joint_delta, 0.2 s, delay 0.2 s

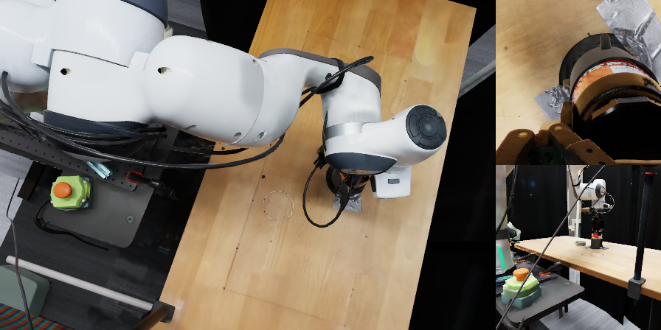R joints -13 39 26 -96 -21 131 41, 666 109 94, -2 0 -100, 35 94 -1, 72. Camera 492 -150 949, -8 20 -98, 93 37 0

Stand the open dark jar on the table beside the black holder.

R472406528514553399470460
